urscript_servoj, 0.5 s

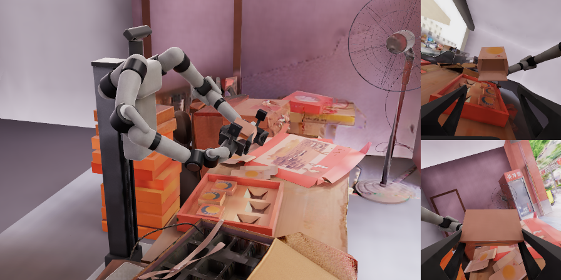R joints -35 55 -59 -92 91 -24 -67, 470 -84 268, 22 90 37, 93 -8 -36, 79. L joints -25 48 -47 -84 78 -16 -76, 457 79 204, 8 -94 33, -94 3 34, 88. Camera 906 -1661 824, -32 88 -34, 94 34 0
servoj([-0.6105, 0.9555, -1.0270, -1.6099, 1.5842, -0.4129, -1.1698]) # right
rq_move(30) # right
servoj([-0.4360, 0.8404, -0.8247, -1.4662, 1.3623, -0.2879, -1.3315]) # left
rq_move(5) # left

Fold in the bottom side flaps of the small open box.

servoj([-0.6402, 0.9109, -0.9983, -1.5358, 1.5376, -0.3805, -1.2201]) # right
rq_move(39) # right
servoj([-0.4833, 0.7752, -0.8143, -1.4243, 1.2949, -0.2762, -1.3276]) # left
rq_move(0) # left
